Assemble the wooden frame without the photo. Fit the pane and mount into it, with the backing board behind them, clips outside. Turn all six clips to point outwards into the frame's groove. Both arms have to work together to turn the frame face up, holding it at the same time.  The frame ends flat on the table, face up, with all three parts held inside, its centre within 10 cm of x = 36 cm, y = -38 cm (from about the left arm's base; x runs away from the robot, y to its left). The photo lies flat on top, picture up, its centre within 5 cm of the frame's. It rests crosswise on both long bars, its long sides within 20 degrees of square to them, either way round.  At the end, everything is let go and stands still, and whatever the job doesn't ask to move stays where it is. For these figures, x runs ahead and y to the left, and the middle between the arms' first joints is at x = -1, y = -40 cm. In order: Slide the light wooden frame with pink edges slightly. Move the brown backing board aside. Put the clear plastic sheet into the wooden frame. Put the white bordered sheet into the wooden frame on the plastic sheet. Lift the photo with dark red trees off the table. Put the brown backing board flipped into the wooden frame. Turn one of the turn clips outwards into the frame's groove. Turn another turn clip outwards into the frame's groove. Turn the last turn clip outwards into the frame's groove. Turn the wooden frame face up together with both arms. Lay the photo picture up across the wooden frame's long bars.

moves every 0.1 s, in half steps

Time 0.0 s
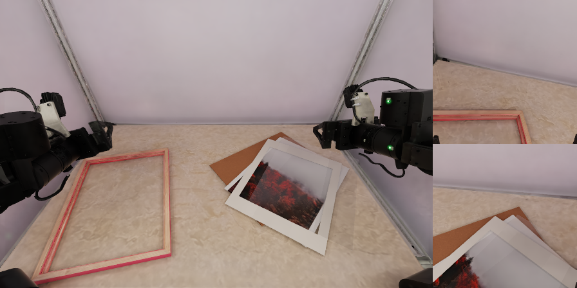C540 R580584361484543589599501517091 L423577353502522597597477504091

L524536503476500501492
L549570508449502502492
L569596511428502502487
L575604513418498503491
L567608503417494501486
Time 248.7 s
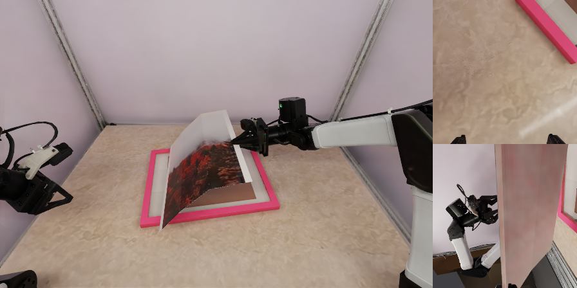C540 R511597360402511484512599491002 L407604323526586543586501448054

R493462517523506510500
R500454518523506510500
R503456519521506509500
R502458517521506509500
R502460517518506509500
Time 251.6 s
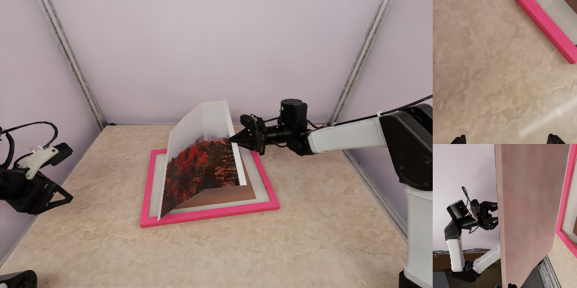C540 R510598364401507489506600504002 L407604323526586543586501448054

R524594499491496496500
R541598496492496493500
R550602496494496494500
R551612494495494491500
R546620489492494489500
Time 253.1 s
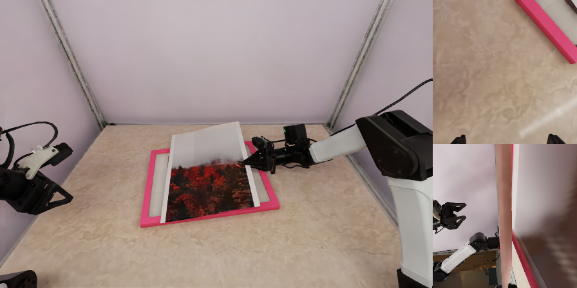C540 R523625367402516491515599507002 L407604323526586543586501448054

R508558480487494498500
R508558480486494496500
R506552481487494498499
R504542482487494498499
R503534485488496499499
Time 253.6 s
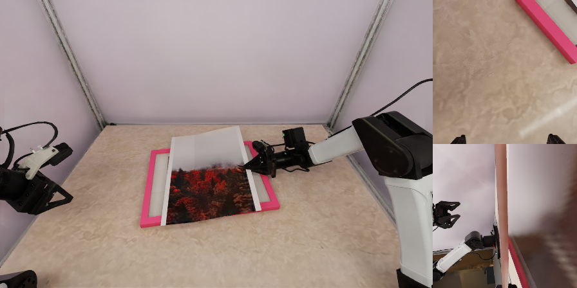C540 R524629366402518490517598506002 L407604323526586543586501448054

R501530486489496501499
R502528487489496501500
R502528487489496501500
R502526487489496501500
R501516488492496502499
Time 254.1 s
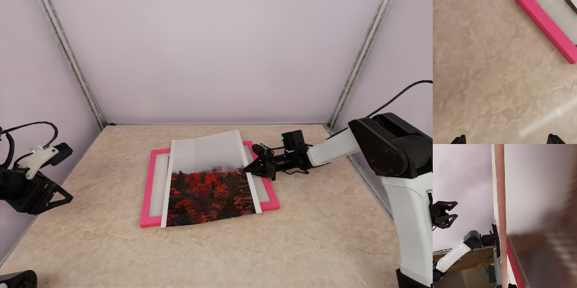C540 R525633365402518489517598503002 L407604323526586543586501448054

R500504491
R499498494
R500498496
hold
hold
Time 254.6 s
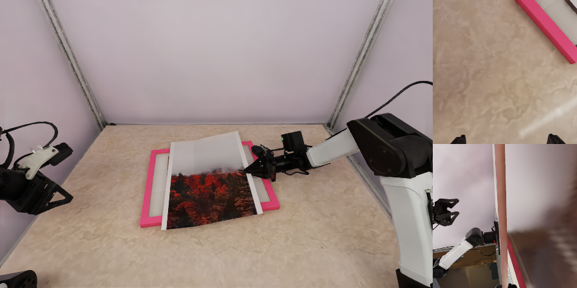C540 R525633364402516487516599502002 L407604323526586543586501448054

hold
hold
R497504499501500488514
R493506499502502478509
R491508500505502470516
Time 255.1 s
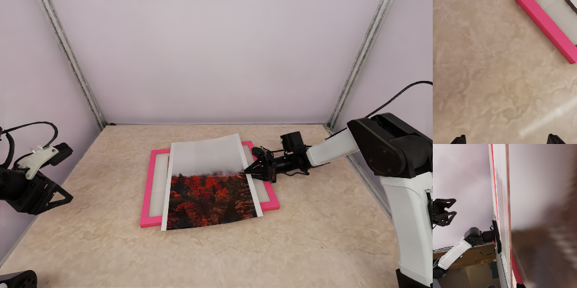C540 R525635364403519486520598499012 L407604323526586543586501448054

R487502505508502464506
R483498502511500460515
R482492500513500459510
R485488497514498459516
R489484497513498457510
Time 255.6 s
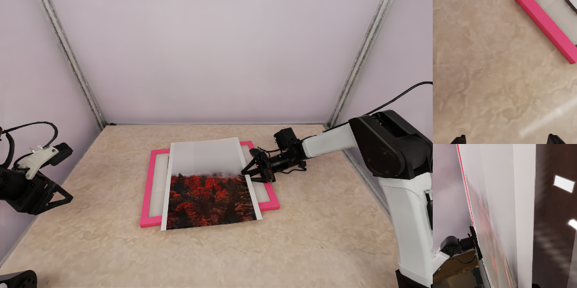C540 R524639364408538487538592499033 L407604323526586543586501448054

R504476503515500456508
R516472505516500453500
R529470503516500453500
R535466502515498451500
R543448500513496461506
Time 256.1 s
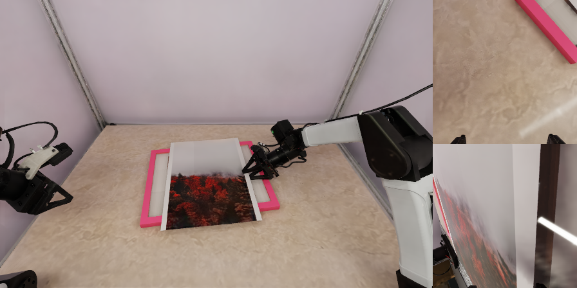C540 R527638366420558489559581502039 L407604323526586543586501448054

R549432499513496468506
R558410499516498478509
R569394502518502483505
R584378510528508485516
R592366515538512487513
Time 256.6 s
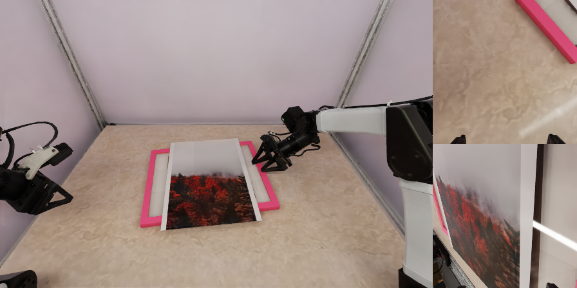C540 R537626367425566495566575506056 L407604323526586543586501448054

R592362512546516485521
R594366507548518484512
R569412498533512485508
R542454498519506485500
R520492496507502487500
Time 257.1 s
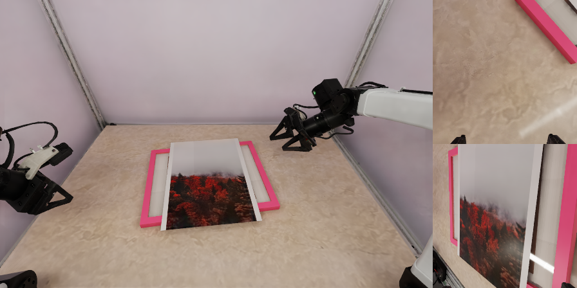C540 R549606369427566516568571517072 L407604323526586543586501448054

R512506493501500488500
R510504493502500490500
R510504493502500490500
R508502494503500492500
R504500495
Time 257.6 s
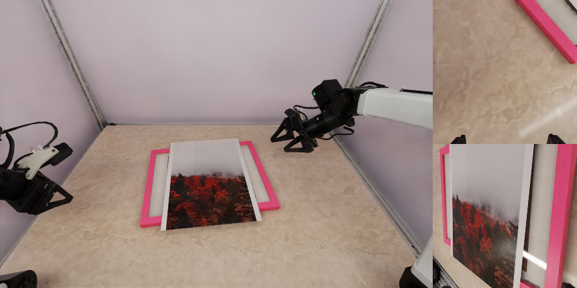C540 R550607369430569516571568516072 L407604323526586543586501448054

R502496495
R500492496
R498490496
R497488499
R497490499
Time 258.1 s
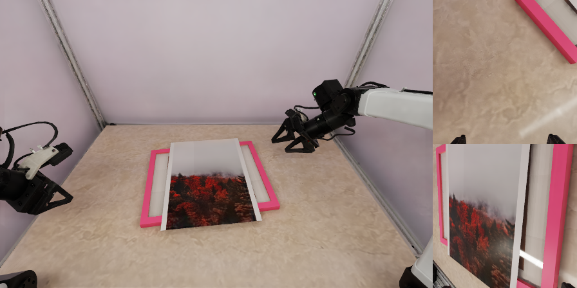C540 R551607369431570517572567517072 L407604323526586543586501448054

R496494500
R496496500
hold
hold
hold
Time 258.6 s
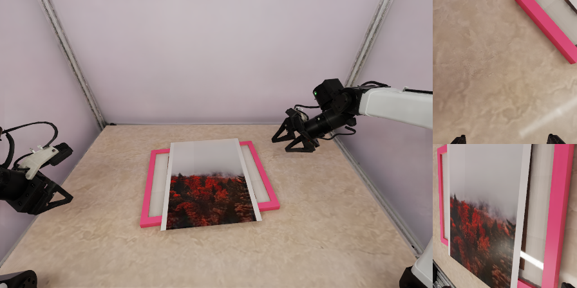C540 R551607369431570517572567517072 L407604323526586543586501448054

hold
hold
hold
hold
hold
